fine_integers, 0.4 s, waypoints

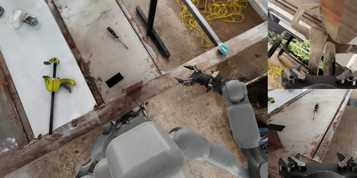R 300 -448 139, 75 32 -58, 39 -92 1, 89. L 303 -207 -158, 24 -96 13, -82 -13 56, 89. Camera 87 -35 1103, 25 -14 -96, -48 -88 0
30007,-44844,13876,-25899,-5341,-13390,8940,30340,-20689,-15839,14229,-5444,9924,8940

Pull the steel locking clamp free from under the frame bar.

30007,-44844,13876,-25899,-5341,-13390,8940,30382,-21067,-15811,14230,-5495,9961,3784
